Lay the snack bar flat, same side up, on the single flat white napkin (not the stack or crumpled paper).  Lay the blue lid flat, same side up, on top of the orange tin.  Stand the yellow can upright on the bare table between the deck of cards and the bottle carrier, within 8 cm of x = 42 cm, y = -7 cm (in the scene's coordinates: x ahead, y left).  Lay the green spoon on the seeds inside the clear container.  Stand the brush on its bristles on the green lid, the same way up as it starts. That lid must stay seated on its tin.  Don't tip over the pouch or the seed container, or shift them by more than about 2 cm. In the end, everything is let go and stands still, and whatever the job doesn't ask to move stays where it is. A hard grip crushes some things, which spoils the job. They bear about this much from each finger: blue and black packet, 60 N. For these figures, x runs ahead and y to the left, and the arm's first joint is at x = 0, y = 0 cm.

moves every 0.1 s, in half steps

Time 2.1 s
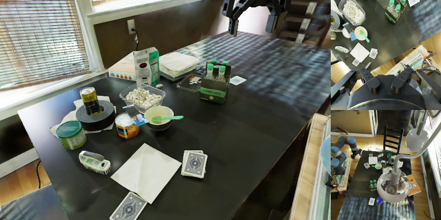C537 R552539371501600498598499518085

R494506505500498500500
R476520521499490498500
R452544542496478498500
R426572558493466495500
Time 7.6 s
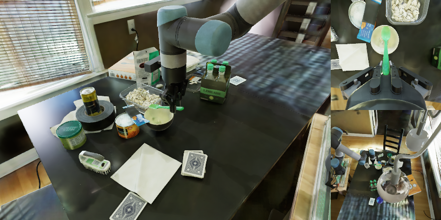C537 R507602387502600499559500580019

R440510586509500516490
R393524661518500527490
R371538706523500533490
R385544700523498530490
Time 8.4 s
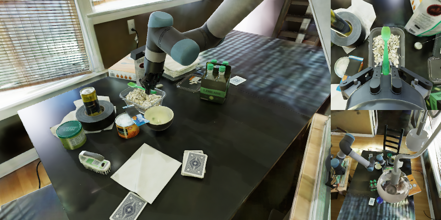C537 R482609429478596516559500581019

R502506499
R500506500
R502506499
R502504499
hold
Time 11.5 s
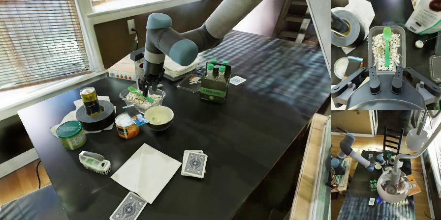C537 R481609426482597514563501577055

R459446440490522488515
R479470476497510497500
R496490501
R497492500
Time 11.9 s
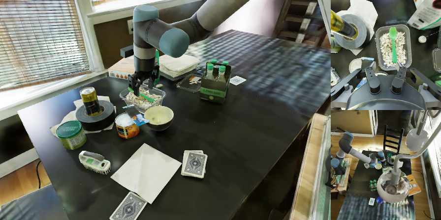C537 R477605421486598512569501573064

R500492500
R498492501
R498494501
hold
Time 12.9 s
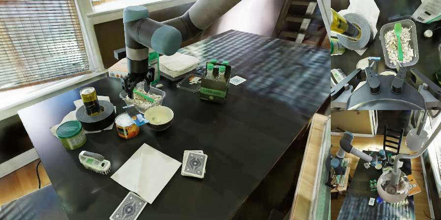C537 R471605413492599506576502565064

R450524408483532480500
R465520432488524486500
R484512466495512491500
R495510491
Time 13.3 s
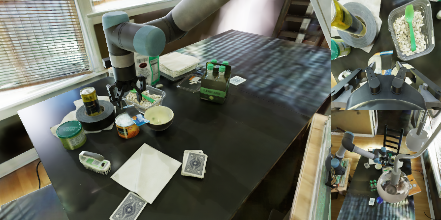C537 R466607402500600501584500555064

R500508500
R500508500
R502508499
R502508499
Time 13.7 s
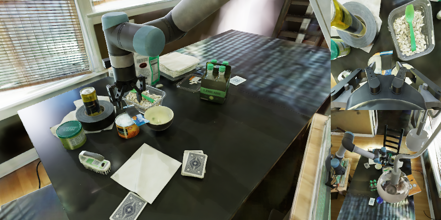C537 R466607402500600501584500555064

R500506500
R500504500
hold
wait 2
R501514502
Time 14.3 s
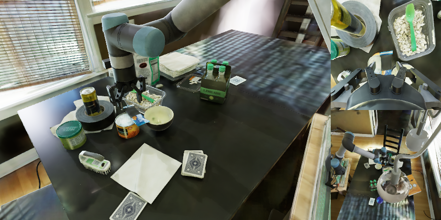C537 R466608402500600500584500555064

R501524502
R501526502
R501526502
R501528502
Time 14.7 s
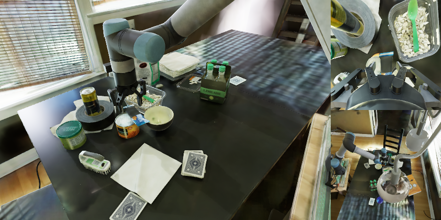C537 R466612402500600500584500555064

R503526500500502500494
R503518500500502500494
R503510500500502500487
R501506502500500500492
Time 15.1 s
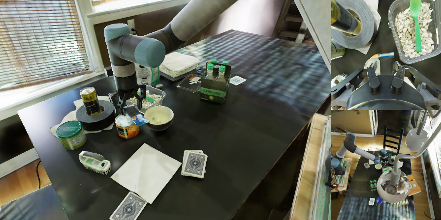C537 R466615402500600500584500554058

R501504502500500500473
R501502502500500500479
R501502502500500500480
R501500502500500500487
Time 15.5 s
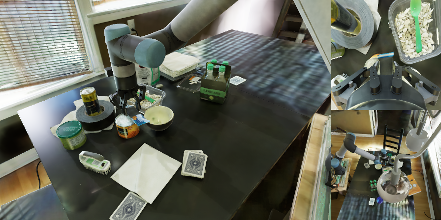C537 R466615403500600500584500554043

R501500502500500500487
R501500502500500500487
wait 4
R500484500
R500468500
R509444461500484500490
R516428420500468500490
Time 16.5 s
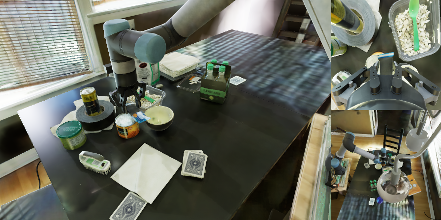C537 R467610399501600500581499559043

R521418390500456500490
R521418390501456502490
R514446430500472503490
R505472469500488503490
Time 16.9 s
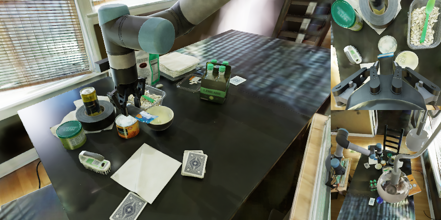C537 R471599383500600500566500575043

R496492498
R496492498
R497492500
R497494500
R497494500
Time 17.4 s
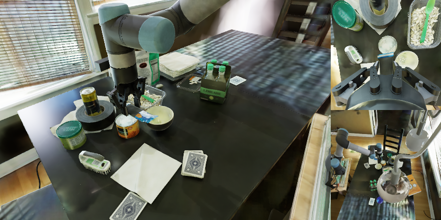C537 R471599383500600500566500575043

R497496500
R499496498
hold
hold
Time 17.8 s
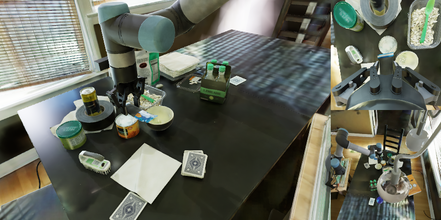C537 R470598382500600500566500575043

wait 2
R500518482
R503562436500496500490
R514614382502494499490
R530642345500490497490
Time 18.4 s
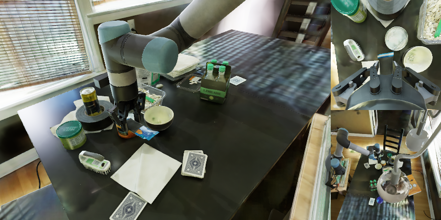C537 R471610369499600500564500577043

R544634349499492498490
R539594389499494498490
R525548447
R508518485
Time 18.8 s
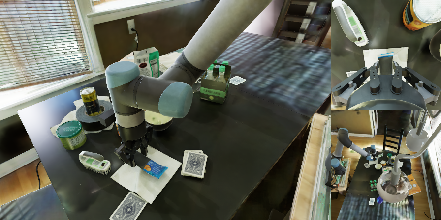C537 R477624352499600500561500579043

R504510499
R504508499
R504508499
R504508499
R503506500
hold
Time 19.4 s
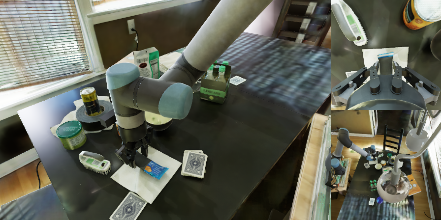C537 R477625351500600500561500579043

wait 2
R501510502
R501520504
R500522503
R501516502
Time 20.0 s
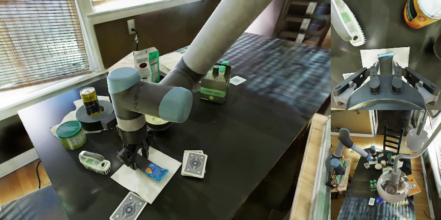C537 R477628352500600500561500579043

R500510500
R500508500
R498504501500500500516
R498502501500500500516
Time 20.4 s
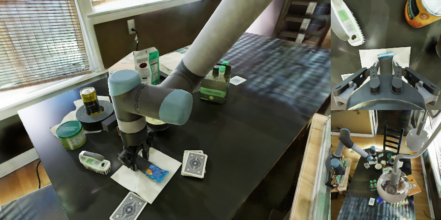C537 R477629352500600500561500579047

R498500501500500500516
R498500501500500500508
hold
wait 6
R500470500
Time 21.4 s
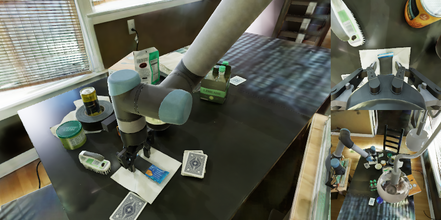C537 R477629352501600500561500579059

R500440500
R459418498501484502490
R416420498501468502490
R384422497500456503491
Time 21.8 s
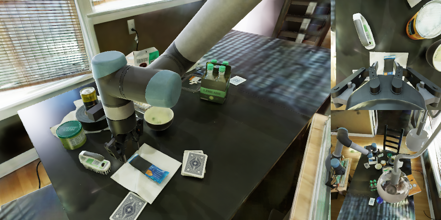C537 R468616352500600500551500586049

R387424497500456500500
R428452496500472500500
R469480498500488500500
hold
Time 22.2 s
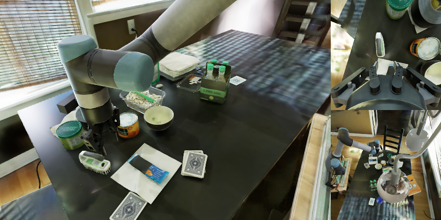C537 R457609352500600500537500593049

hold
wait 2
R480502499500498500500
R435506498500494500500
R395510498500492500500
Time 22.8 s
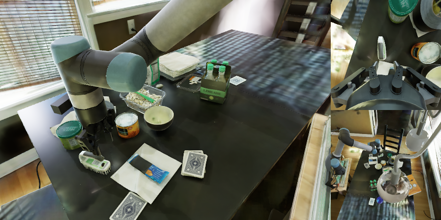C537 R450609352500600500536500593049

R402512497500492500500
R449508496
R487504498
hold
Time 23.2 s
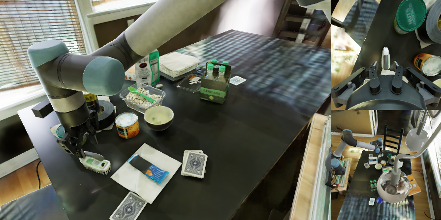C537 R441611351500600500533500594049

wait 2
R500510497
R503522497
R503524497
R502528499
R500530500
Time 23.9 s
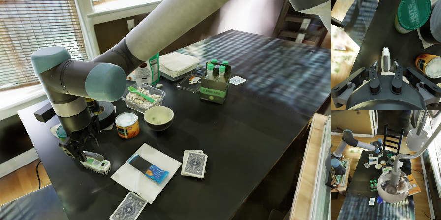C537 R441615351500600500533500594049

R502528499
R502518499
R502514499
R502512499500500500460
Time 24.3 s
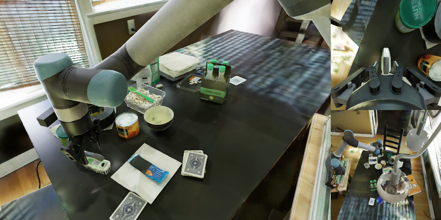C537 R441618351500600500533500594049

R502508499500500500460
R502504499500500500460
R500502500500500500467
R500502500500500500482
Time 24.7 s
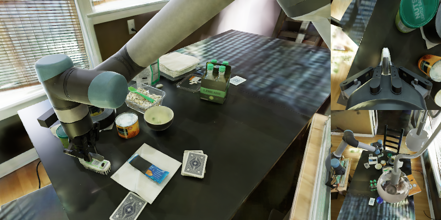C537 R441618351500600500533500594018

R502502499500500500482
R502502499500500500482
hold
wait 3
R502482499
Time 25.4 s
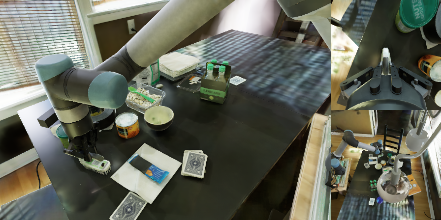C537 R441618351500600500533500594018

R502462499
R500436500
R498422501
R496410501
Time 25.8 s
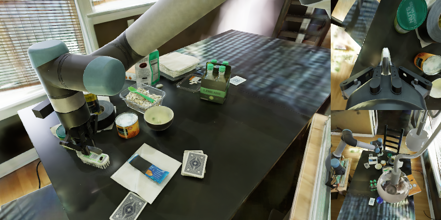C537 R441609351501600500533500594018

R496408501
R496436501
R497466503
R498488501
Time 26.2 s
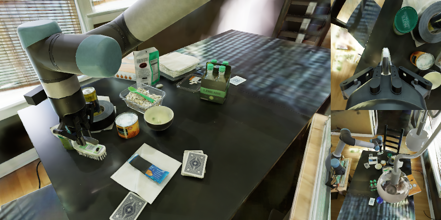C537 R441600351501600500533500594018

R498490501
R498492501
R498496501
hold
